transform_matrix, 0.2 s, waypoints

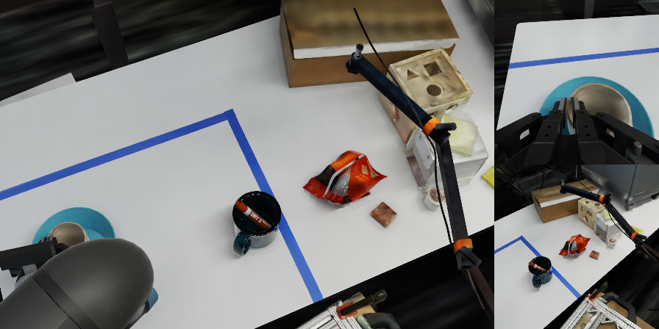R 413 212 118, 78 -14 -61, -17 -98 0, 8. Camera -128 6 1235, 44 -19 -88, -39 -92 0
matrix: 0.604 -0.174 0.778 0.413 -0.106 -0.985 -0.138 0.212 0.790 0.001 -0.613 0.118; gripper: 0.008

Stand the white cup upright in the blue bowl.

matrix: 0.604 -0.174 0.778 0.412 -0.106 -0.985 -0.138 0.212 0.790 0.001 -0.613 0.118; gripper: 0.030
